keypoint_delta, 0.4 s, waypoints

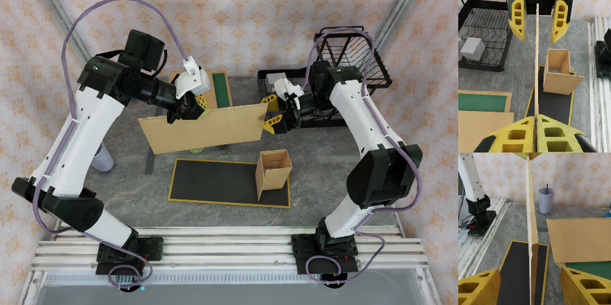R 94 545 421, -95 29 -12, -13 0 99, 50. L -60 485 398, 78 62 13, 18 -1 -98, 2. Camera 854, 0 87 49, 100 0 0

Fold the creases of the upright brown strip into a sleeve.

R500500499501499496500499505 L499499499500500506501500497
